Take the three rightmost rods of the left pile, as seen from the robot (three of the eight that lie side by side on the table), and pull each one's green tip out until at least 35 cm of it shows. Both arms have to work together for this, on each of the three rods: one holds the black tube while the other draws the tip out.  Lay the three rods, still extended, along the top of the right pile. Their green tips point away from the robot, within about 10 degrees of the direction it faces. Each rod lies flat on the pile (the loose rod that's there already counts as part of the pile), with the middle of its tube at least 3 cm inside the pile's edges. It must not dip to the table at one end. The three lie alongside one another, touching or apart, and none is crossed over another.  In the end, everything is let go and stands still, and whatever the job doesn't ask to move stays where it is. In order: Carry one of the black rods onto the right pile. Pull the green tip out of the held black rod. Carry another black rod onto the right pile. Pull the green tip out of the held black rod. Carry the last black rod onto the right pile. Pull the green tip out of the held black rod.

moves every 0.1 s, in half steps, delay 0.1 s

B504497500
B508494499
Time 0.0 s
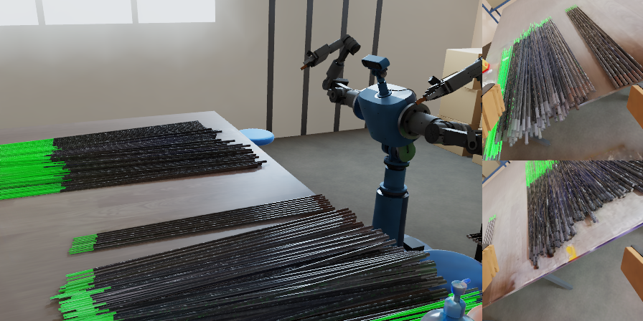C520 R583590866417545467494551586068 L658587631414542472490541591068 E500529

B512491498
B514489498
B515489498
B515488498
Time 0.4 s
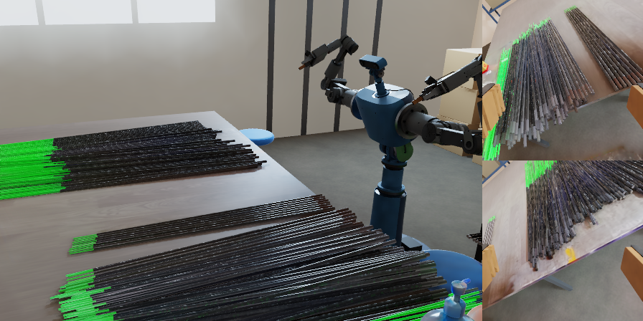C520 R580590867417545467494551586068 L654587632414542472490541591068 E500529

B515489497
B515488497
B515489497
B515488498
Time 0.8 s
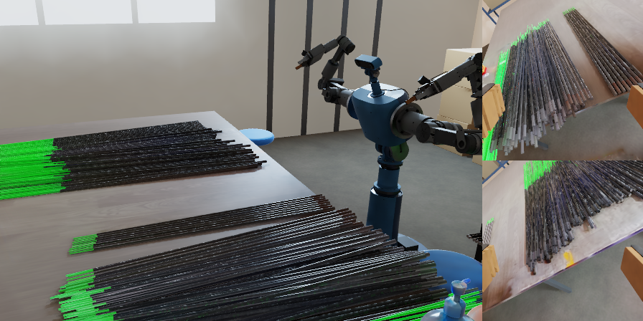C520 R576590869417545467494551586068 L649587634414542472491541591068 E500529

B515489498
B515488498
B515489498
B515489497
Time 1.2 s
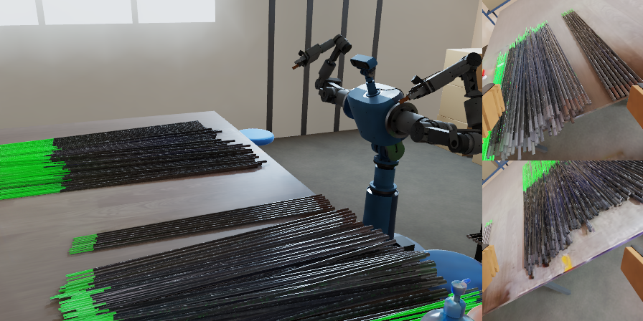C520 R571590871417545468494551586068 L644587635414542473491541591068 E500529

B515489497
B514488497
B514488497
B514488498
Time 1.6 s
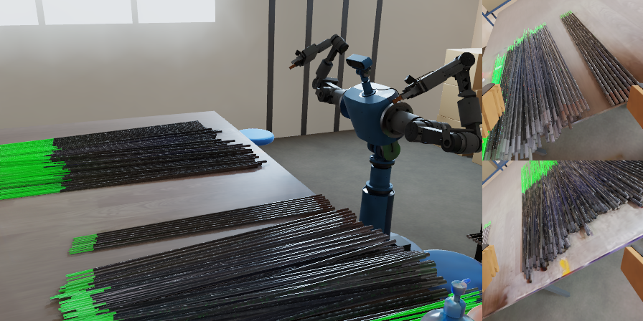C520 R567590873416545468495551586068 L638587637414542473492541591068 E500529

B515489498
B515489498
B515489498
B515489498
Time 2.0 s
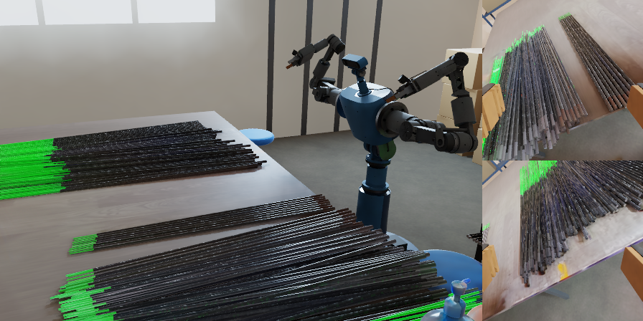C520 R563590875416545469495551586068 L633587639413542473492541591068 E500529

B515489497
B515488497
B515488497
B515488497
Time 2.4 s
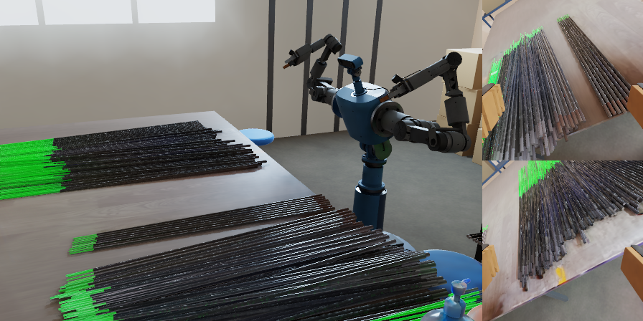C520 R559590877416545469496551586068 L627587641413542474492541591068 E500529

B515489498
B515489498
B515489498
B515489498
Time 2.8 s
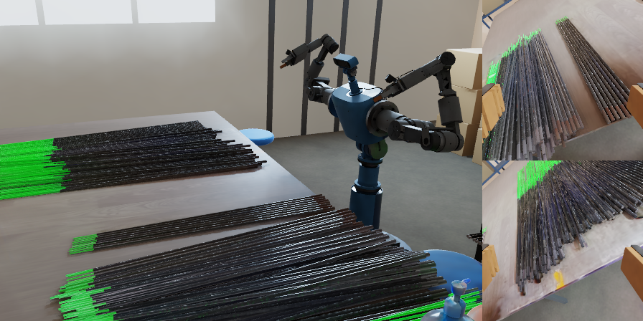C520 R554590879416545469496551586068 L622587642413542474493541591068 E500529

B515488497
B515488497
B515488497
B515489498
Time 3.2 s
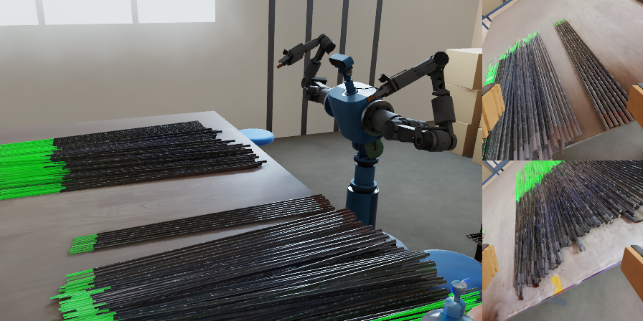C520 R550590882416545470497551586068 L616587644413542475493541591068 E500529

B515489498
B514489498
B514489497
B514488497
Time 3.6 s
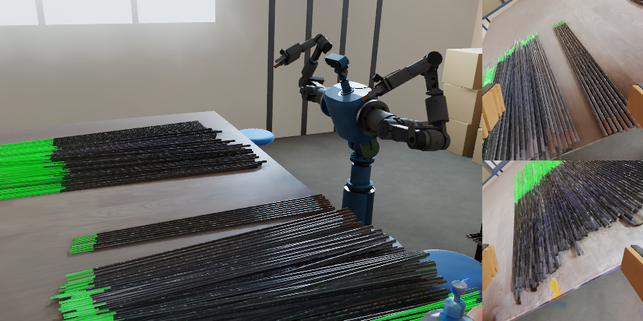C520 R546590884416545470497551586068 L611587646413542475494541591068 E500529

B515489497
B515488497
B515489498
B515489498
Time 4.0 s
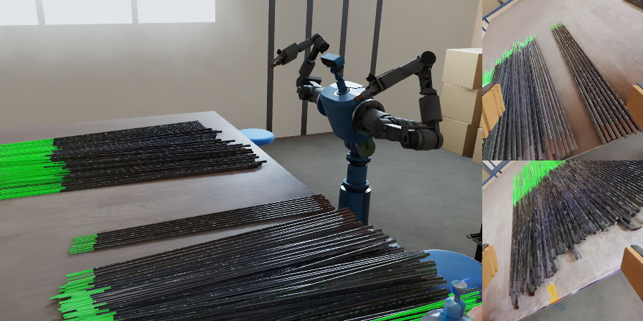C520 R542590886416545471497551586068 L606587648413542476494541591068 E500529

B515489498
B515489497
B515488497
B515488497
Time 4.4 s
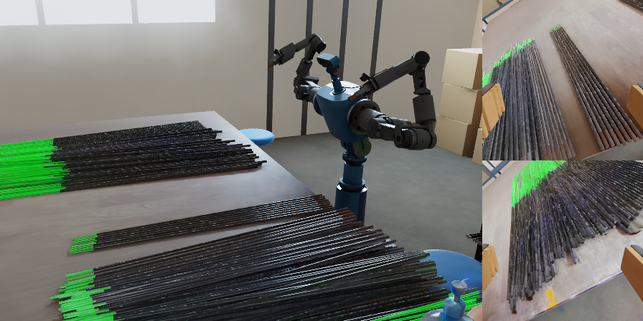C520 R538590888415545471498551586068 L600587650413542476495541591068 E500529

B515488497
B515489498
B515489498
B515489498
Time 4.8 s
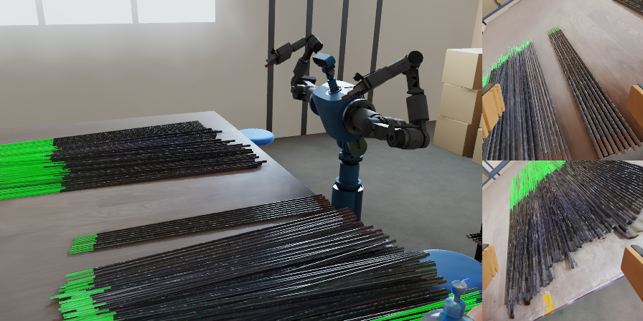C520 R533590891415545471498551586068 L595587652413542476495541591068 E500529

B515489498
B515488497
B515488497
B515488497
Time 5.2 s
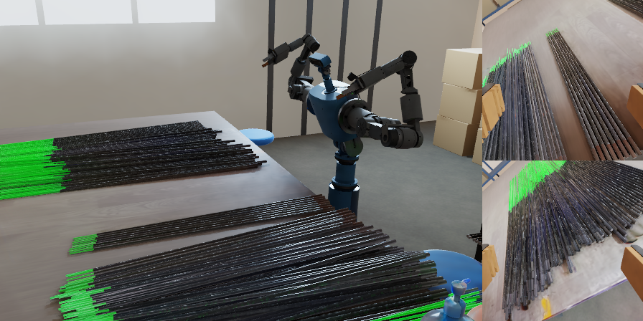C520 R529590893415545472499551586068 L590587654412542477495541591068 E500529

B515489497
B514489498
B514489498
B514489498
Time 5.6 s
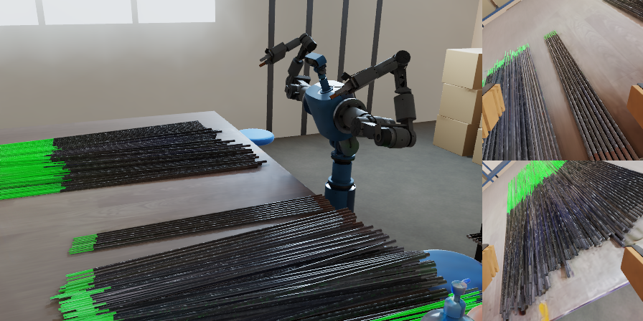C520 R525590895415545472499551586068 L584587656412542477496541591068 E500529

B515489498
B515489497
B515488497
B515488497
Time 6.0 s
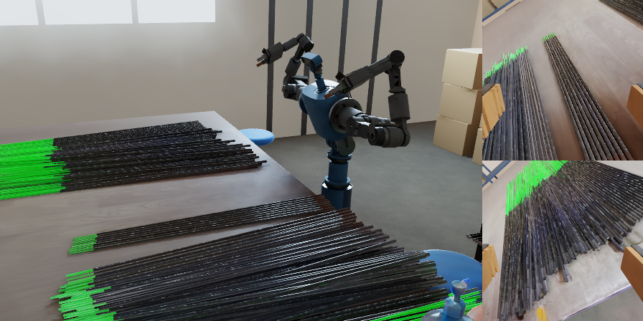C520 R521590897415545473500551586068 L579587658412542478496541591068 E500529

B515488498
B515489498
B515489498
B515489498
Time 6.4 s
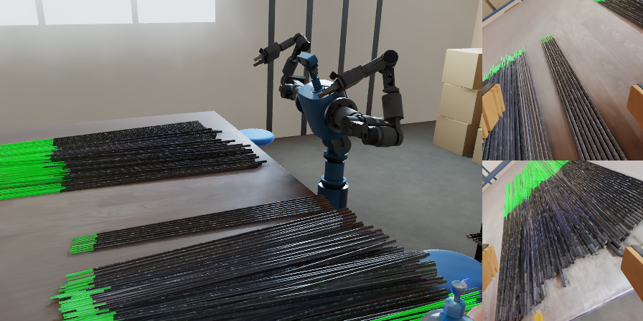C520 R517590900415545473500551586068 L574587660412542478497541591068 E500529

B515489497
B515488497
B515488497
B515488497
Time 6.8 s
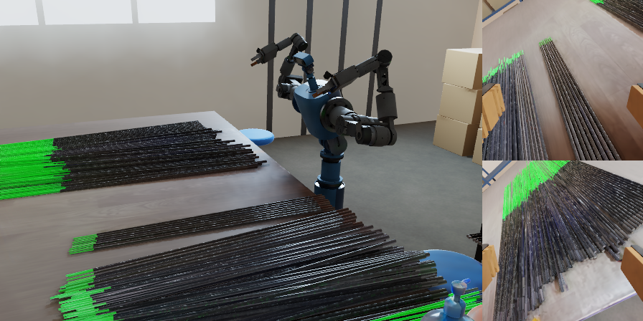C520 R513590902415545474500551586068 L568587662412542479497541591068 E500529

B515489498
B515489498
B515489498
B515489498
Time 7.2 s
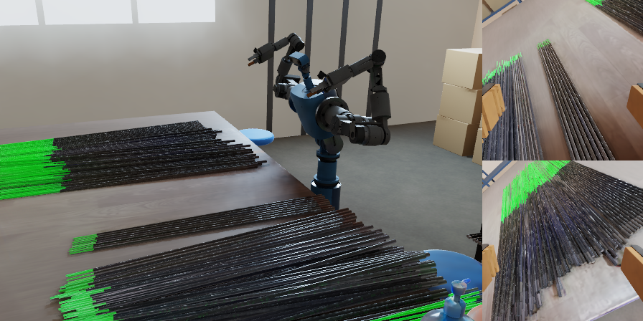C520 R509590904414545474501551586068 L563587664412542479498541591068 E500529

B515489497
B515489497
B515489497
B514488498
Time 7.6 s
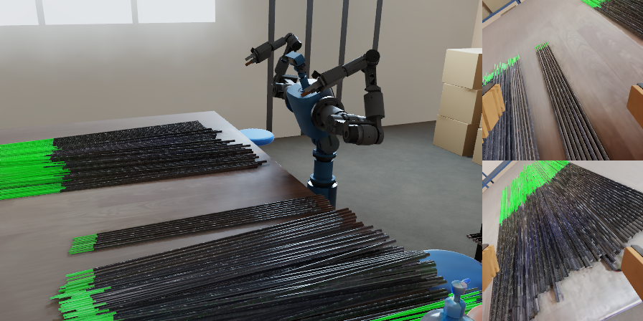C520 R505590907414545474501551586068 L558587666412542479498541591068 E500529

B515488498
B515488498
B515489497
B515489497
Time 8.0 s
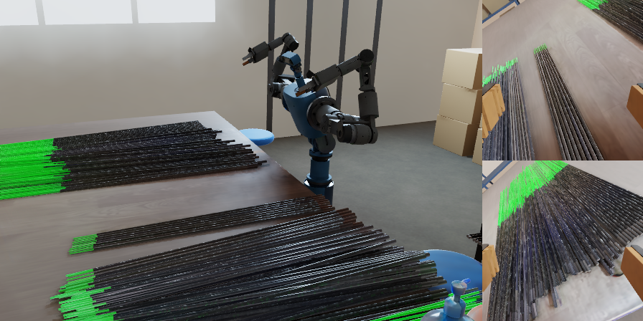C520 R500590909414545475502551586068 L553587668412542480499541591068 E500529

B515489497
B515489498
B515488498
B515488498
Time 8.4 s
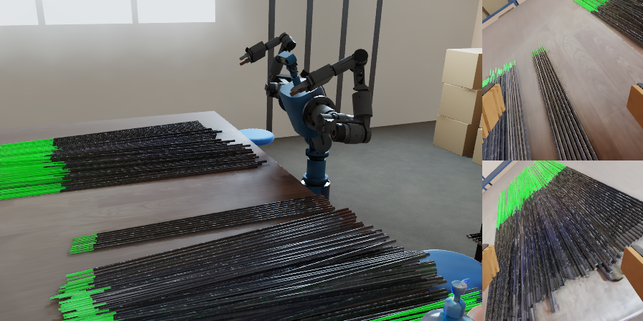C520 R496590911414545475502551586068 L547587670412542480499541591068 E500529

B515488497
B515489497
B515489497
B515489498
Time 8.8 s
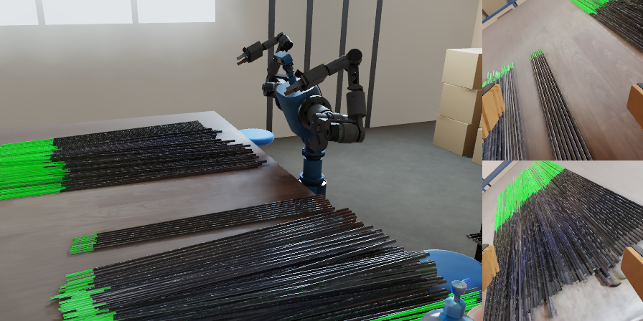C520 R492590914414545476502551586068 L542587673412542481500541591068 E500529

B514489498
B514489498
B515489497
B515489497
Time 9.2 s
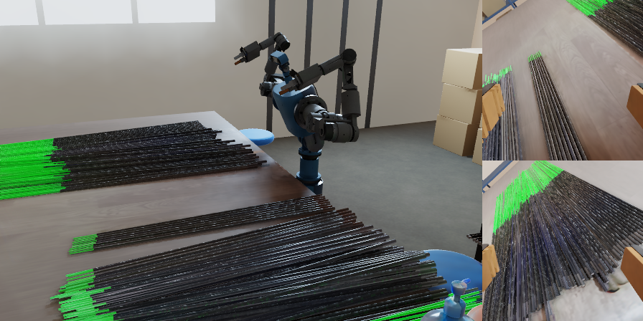C520 R488590916414545476503551586068 L537587675411542481500541591068 E500529

B515488498
B515488498
B515488497
B515489497
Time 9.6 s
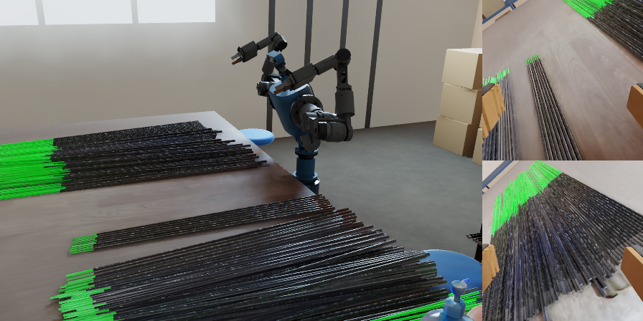C520 R484590919414545476503551586068 L532587677411542482500541591068 E500529

B515489497
B515489497
B515489498
B515489498
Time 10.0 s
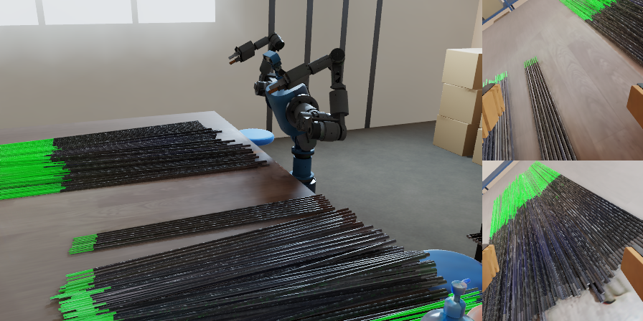C520 R480590921414545477504551586068 L526587679411542482501541591068 E500529

B515489498
B515489497
B515488497
B515488498
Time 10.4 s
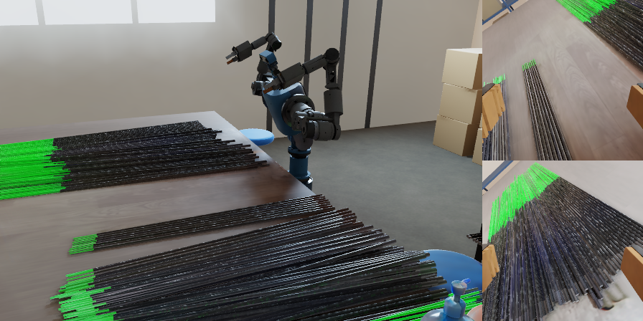C520 R476590924413545477504551586068 L521587682411542482501541591068 E500529

B515488498
B515489498
B515489497
B514489497
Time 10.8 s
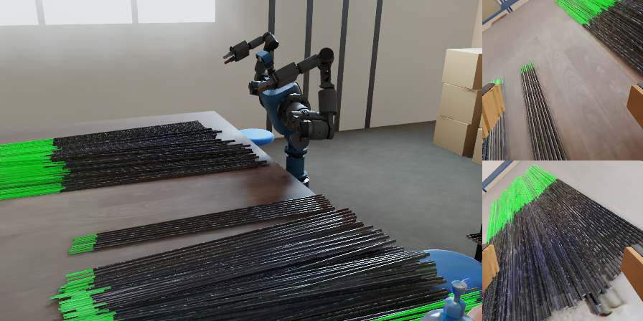C520 R472590926413545478505551586068 L516587684411542483502541591068 E500529

B514489497
B515489498
B515489498
B511492498
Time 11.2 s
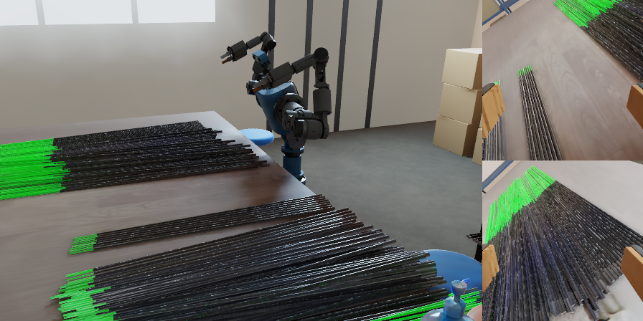C520 R468590929413545478505551586068 L511587686411542483502541591068 E500529

B507494499
hold
hold
hold
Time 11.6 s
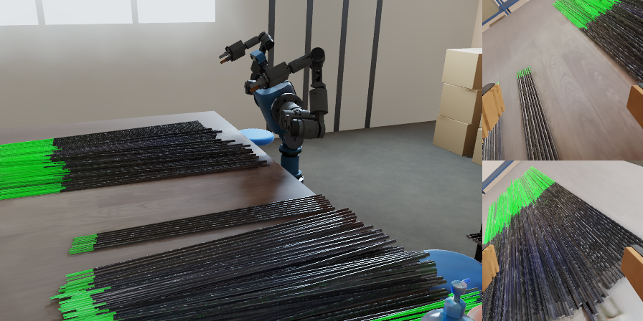C520 R466590930413545478505551586068 L508587688411542483502541591068 E500529

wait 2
L496502499
L487506493505500497500
L474514486510500492500
L459522479515500489500
L449532471517500487500
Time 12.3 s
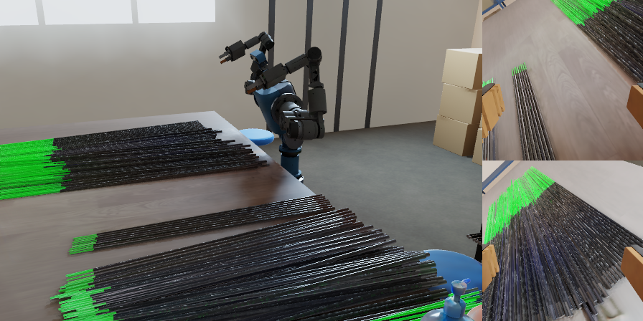C520 R466590930413545478505551586068 L504590685413547486504536593068 E500529

L440544463520498484500
L436558456525494481500
L434570447525492481500
L431588438523490476500
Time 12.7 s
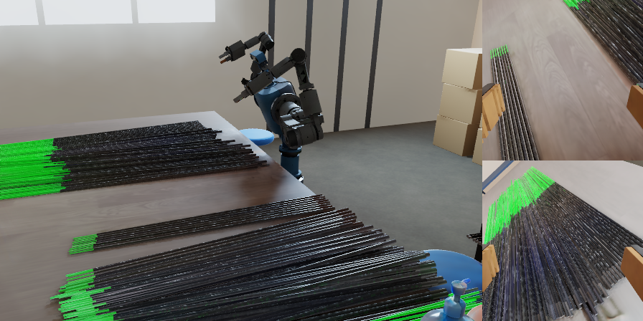C520 R466590930413545478505551586068 L491600677420559492505520598068 E500529

L437602431523486476500
L443620422524482474500
L454634419522480474500
L471644418518480473500
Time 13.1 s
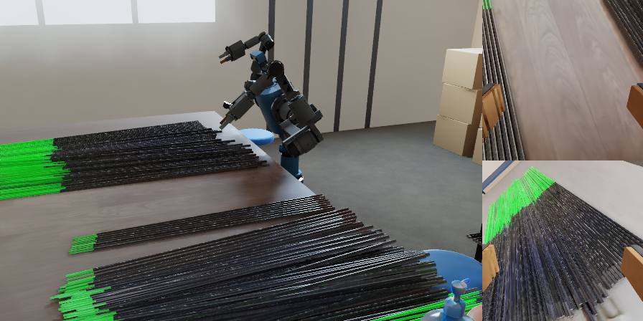C520 R466590930413545478505551586068 L478623661432573495495502600068 E500529

L485650415515480470500
L501650418510478472500
L518646424508478473500
L530636429506480473500
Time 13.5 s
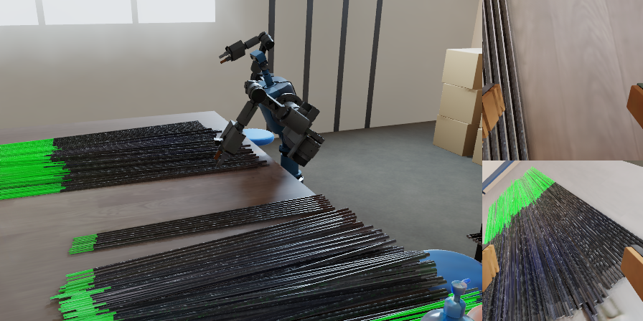C520 R466590930413545478505551586068 L476654644450586493479495598068 E500529

L538622437503484474500
L540604447502486480500
L538584457499488484500
L531560468499492487500
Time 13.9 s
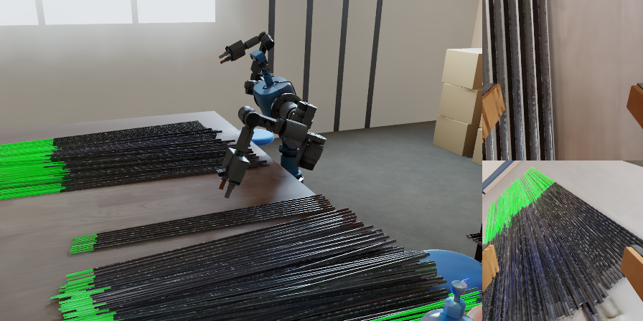C520 R466590931413545478505551586068 L484679631466594490467498594068 E500529

L520534482500496492500
L508514493
hold
hold
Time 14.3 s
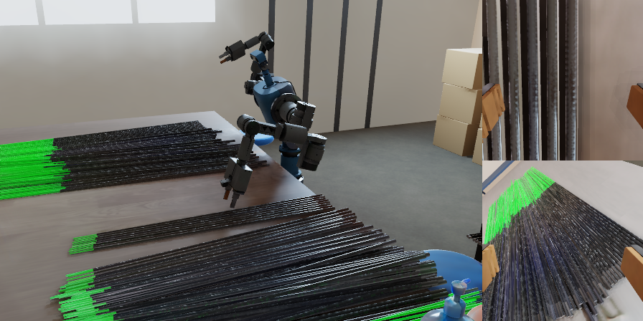C520 R466590931413545478505551586068 L488685628471595489464499593068 E500529

hold
hold
L501504506500500500460
L504510511500500500460
L503512513500500500478
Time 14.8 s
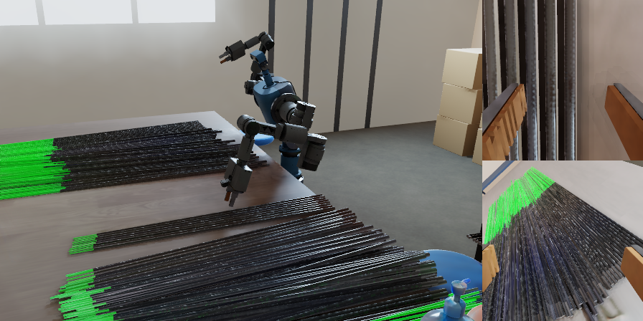C520 R466590931413545478505551586068 L488686628471595489464500593038 E500529

L505514515500500500490
L505514515
L505514513
L504514511
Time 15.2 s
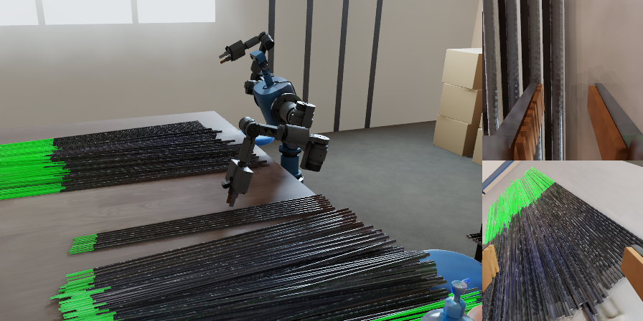C520 R466590931413545478505551586068 L489688631471595489464500593024 E500529

L502514509
L501514504
L502516502
L500512500
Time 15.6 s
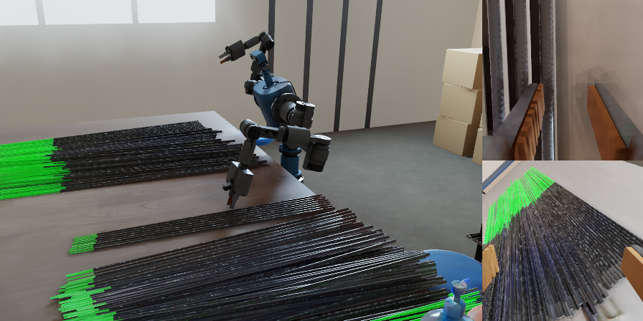C520 R466590931413545478505551586068 L489691633471595489464500593024 E500529

L500508500
L499504504
L496502507
L496500511
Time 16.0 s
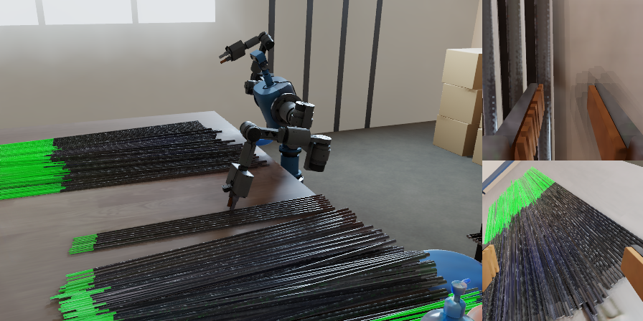C520 R466590931413545478505551586068 L489693633471595489464500593024 E500529

L495500513
L496502511
L496500509
L499492504
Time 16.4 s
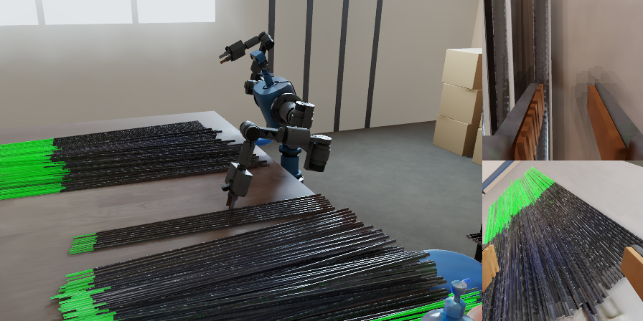C520 R466590930413545478505551586068 L488693635471595489464500593024 E500529

L502484498
L504482491
L505484487
L505486487
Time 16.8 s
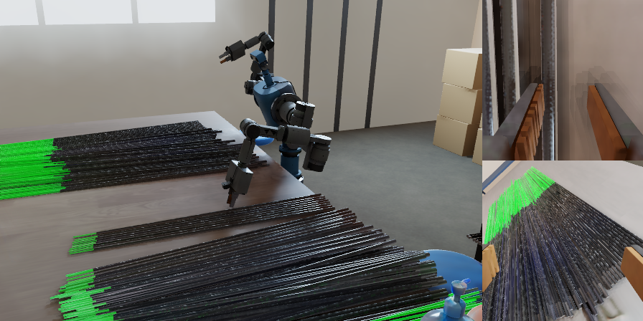C520 R466590930413545478505551586068 L489690635471595489464500593024 E500529

L503486486
L502492492
hold
hold
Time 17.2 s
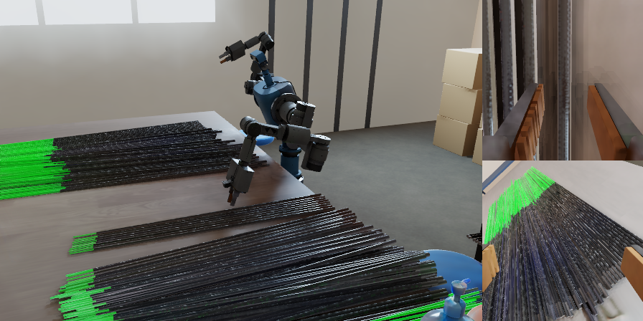C520 R466590930413545478505551586068 L489688632471595489464500593024 E500529

hold
L500510502
L499520504
L500522502
L500522500
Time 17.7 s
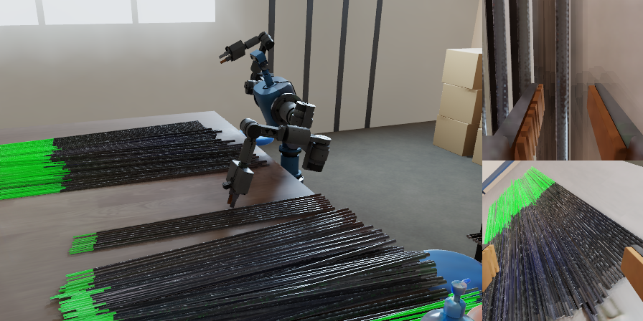C520 R466590930413545478505551586068 L489690633471595489464500593024 E500529

L500514500
L500510500
L500512500
L500510500
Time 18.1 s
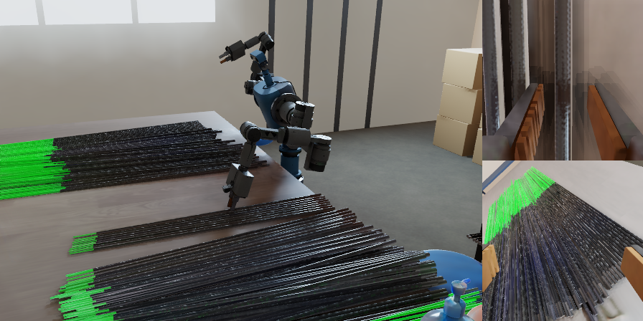C520 R466590930413545478505551586068 L489693633471595489464500593024 E500529

L500508500
L500504500500502500477
L500502500500502500477
L500500500500500500492
